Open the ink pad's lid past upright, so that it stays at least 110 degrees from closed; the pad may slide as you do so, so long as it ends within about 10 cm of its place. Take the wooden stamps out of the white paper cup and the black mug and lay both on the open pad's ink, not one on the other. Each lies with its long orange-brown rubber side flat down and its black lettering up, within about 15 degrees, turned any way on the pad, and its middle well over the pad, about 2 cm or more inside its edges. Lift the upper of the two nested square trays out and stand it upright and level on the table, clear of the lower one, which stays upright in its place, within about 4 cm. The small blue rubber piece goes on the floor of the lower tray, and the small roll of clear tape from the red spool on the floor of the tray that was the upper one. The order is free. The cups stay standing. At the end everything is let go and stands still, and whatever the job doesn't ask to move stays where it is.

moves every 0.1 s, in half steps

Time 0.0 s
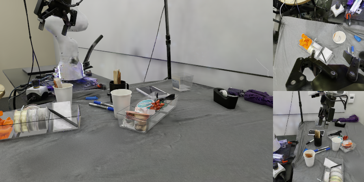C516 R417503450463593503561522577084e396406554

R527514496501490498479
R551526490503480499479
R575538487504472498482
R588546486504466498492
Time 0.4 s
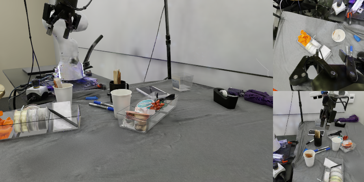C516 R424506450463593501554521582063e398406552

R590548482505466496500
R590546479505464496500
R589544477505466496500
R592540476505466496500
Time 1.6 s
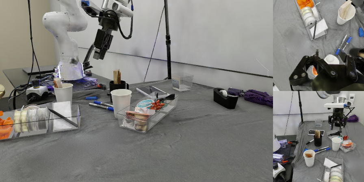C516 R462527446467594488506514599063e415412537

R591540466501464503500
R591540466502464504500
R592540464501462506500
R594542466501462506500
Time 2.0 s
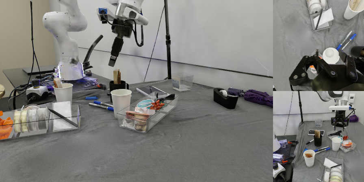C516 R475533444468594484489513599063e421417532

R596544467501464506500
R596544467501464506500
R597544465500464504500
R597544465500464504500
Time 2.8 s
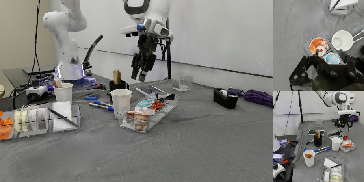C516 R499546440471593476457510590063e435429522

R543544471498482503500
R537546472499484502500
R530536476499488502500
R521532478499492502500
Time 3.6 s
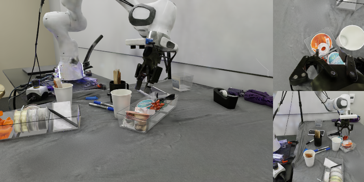C516 R503556438470592475451508587063e440436518

R508520481
R506518480
R506518480
R506514480
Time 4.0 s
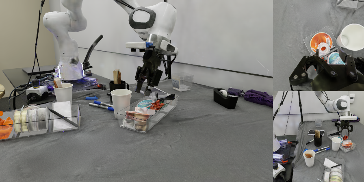C516 R503559438470592475451507587063e441437518

R506508480
R506504480
R506502480
R506500480
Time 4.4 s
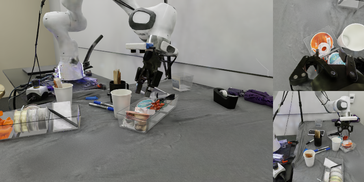C516 R503559437471592475450508586063e441438517

R504502483
R504502491
R503502495
hold
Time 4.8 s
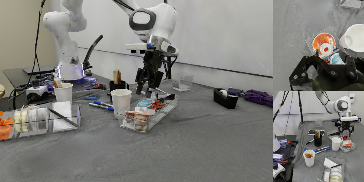C516 R503560435471592474450509586063e441439517

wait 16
R496504500
R495510497
R496512495
R494518494
R495522492
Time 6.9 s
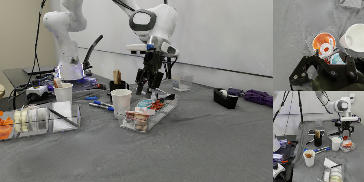C516 R503560435471592474450509586063e442439517

R497522491
R499524487498502499500
R500524486
R501522487
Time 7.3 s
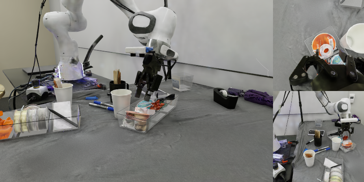C516 R502563435470592474451509587063e442440516

R503522485
R504522483
R504520483
R505522482
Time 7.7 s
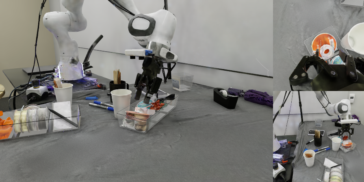C516 R502565434470592474451509587063e443441515

R505522482497500498500
R504522483
R504522483
R504524483
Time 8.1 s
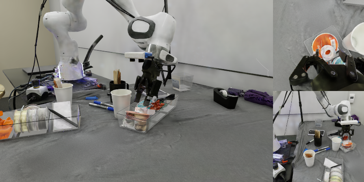C516 R502567433470592473451510587063e443443515

R505520484
R507522485
R508524488
R508522488
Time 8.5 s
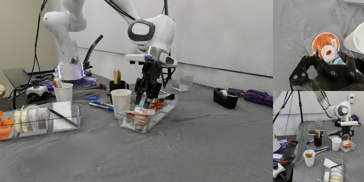C516 R502570433470592473451510587063e444444514

R507524490
R507524490
R507520490
R503516495
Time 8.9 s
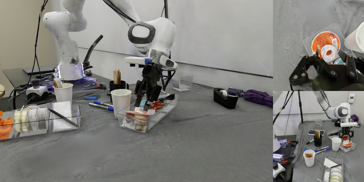C516 R502572433470592473451510587063e444445513

R498512499
R497508501
R497506501
R496506502
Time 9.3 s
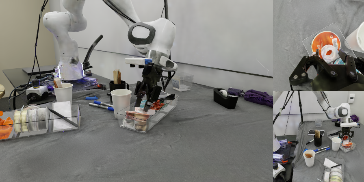C516 R502572433470592473451510587063e444446513

R496506502
R496506502
R496506502
R496506502
R496506502
R497504501
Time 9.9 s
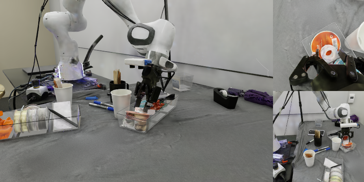C516 R502573433471592472451511587063e445446513

hold
hold
hold
hold
R500498500500502500466
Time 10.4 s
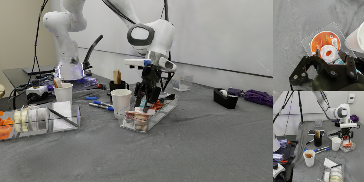C516 R502573433471592472451511587062e445446513

R500498500500502500466
R500498500500500500469
R500498500500500500477
R500498500500500500477
R500498500500500500477
R502482504
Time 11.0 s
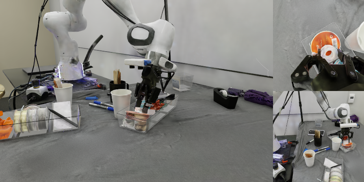C516 R502573433471592472452511587053e444445513

R503468509
R504430512
R501398513
R495362516
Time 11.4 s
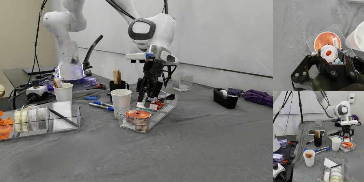C516 R504565432472591470452514586053e443442515

R490340520
R488330526508500503490
R486330529511500502490
R485384531511500502490
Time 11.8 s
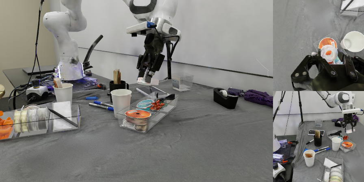C516 R504541431471590468452515587053e438433521

R487436527511498502490
R488482526511498502490
R489508524511498502490
R493512522511498502490
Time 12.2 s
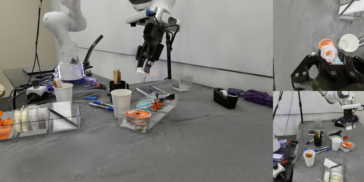C516 R503535433471590469452514587053e436429523

R495506518510500499490
R499500513509500501490
R497496508
R499494502
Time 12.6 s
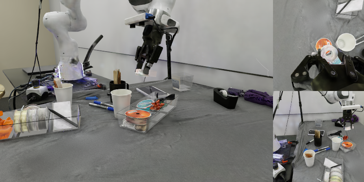C516 R502537435470591472452511587053e436429523

R501494498
R504494498
R504494498
R504498498
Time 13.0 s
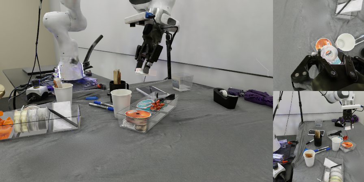C516 R502536435470592473452510587053e435429523

hold
hold
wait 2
R515506524500506496490
R528508552500512493490
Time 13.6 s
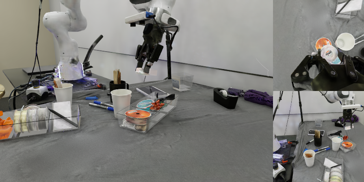C516 R503536436471592474453510587052e436429523

R540510574498516489490
R543510588498520489490
R541510595498522489490
R535508597498522489490
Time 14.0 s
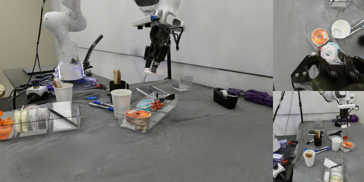C516 R512538447474594476460512591052e437428525

R530506593498524489490
R528506592496524488490
R528506592497524486490
R528506592497524486490
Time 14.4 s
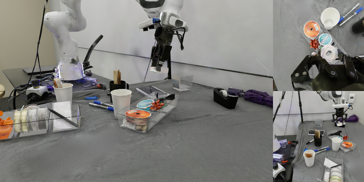C516 R518539461476595480471513595052e439427529

R531508592497524486490
R533508588497524486490
R536510588497524486490
R536510588497524486490
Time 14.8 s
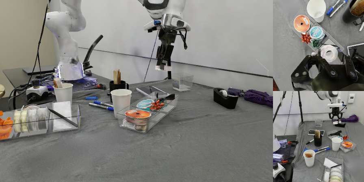C516 R524540474478596483482513597052e440426533

R537510586498524484490
R537510586498524484490
R535510585497524486490
R535510585497524486490
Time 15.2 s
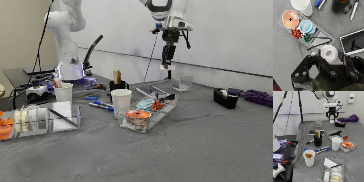C516 R531541487481597486493513599052e441426536

R537510586497524486490
R537510586499524487490
R537510586499524487490
R538512584500524486490
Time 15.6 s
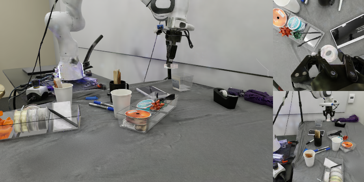C516 R538542501484598488504512599052e443426539

R539514583500524486490
R539516583499526487490
R539518583500526488490
R544520583500526488490
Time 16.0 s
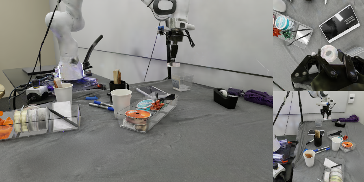C516 R544542514488599491515511598052e445426542

R547522583501526487490
R548524581501526487490
R550524580502526489490
R553522580502526489490
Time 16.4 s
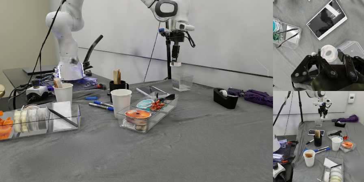C516 R549544528491599494526508596052e447427545

R558522580502526489490
R560522580503526488490
R560522580503526488490
R559522579504526491490
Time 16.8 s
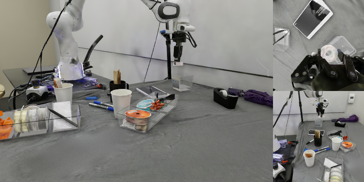C516 R556545540494600497537505593052e450429548

R546520554503520492490
R543520547503518492490
R542520542501516491490
R540518541501516491490
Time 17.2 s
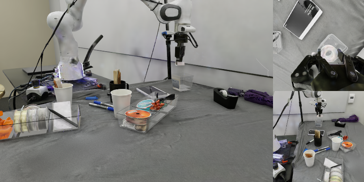C516 R560546549497600499543502590052e453431550

R535518535502514494490
R529524528500512496490
R526528519500510496490
R522532514500510496490
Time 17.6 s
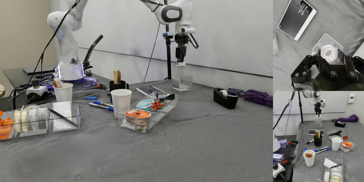C516 R563548553497600500547501588052e454433551

R521532511500510496490
R520530510499508494490
R520530510499508494490
R518528512499508494490
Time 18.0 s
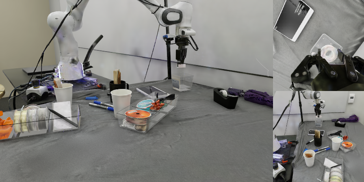C516 R564551555498600501548500587052e456434552

R518524509499506494490
R517520504498506496490
R516516501498506496490
R514514500498506496490
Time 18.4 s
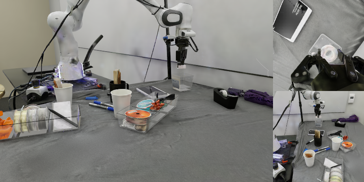C516 R564552556498600501549500587052e457435552

R513512499498504496490
R513512499
R513512499
R510512499
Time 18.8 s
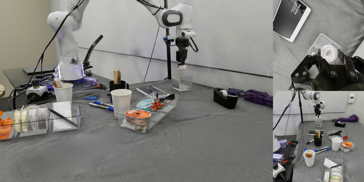C516 R565552556499600501550499587052e457436552

R507508497
R503504495
R502500494
R500498496
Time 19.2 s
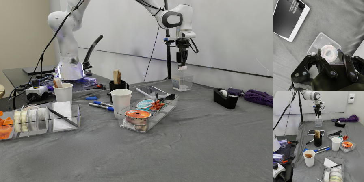C516 R566554556500600501551499586052e458436552

R500498496
hold
hold
hold
hold
